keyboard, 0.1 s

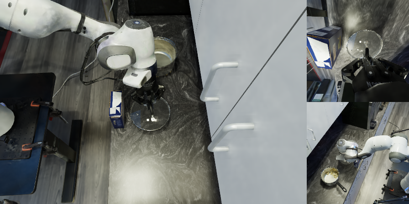R -17 786 386, 9 95 -29, 96 0 28, 14. Camera 880, 0 89 46, 100 0 0

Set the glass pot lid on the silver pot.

> d2 r18 w21 q4 x14
